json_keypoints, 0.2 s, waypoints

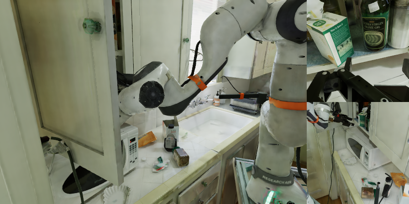R 640 87 444, 75 -55 -37, -63 -76 -15, 77. Camera 251 682 684, 30 -91 -30, -95 -31 0
{"arm": {"points": [550.0, 153.6, 487.8, 670.8, 124.4, 451.4, 609.1, 50.6, 436.3]}}

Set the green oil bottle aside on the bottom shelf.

{"arm": {"points": [565.0, 173.0, 508.8, 685.4, 149.1, 467.2, 629.7, 68.5, 467.9]}}
